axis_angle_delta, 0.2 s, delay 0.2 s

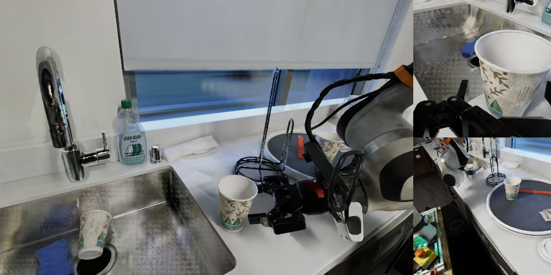R 428 320 75, 47 82 -32, 87 -50 0, 85. Camera 146 547 392, 84 -36 -41, -37 -93 5

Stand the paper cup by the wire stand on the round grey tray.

position: 2.7 3.3 -2.2; rotation: -0.91 0.42 -0.04 1.6
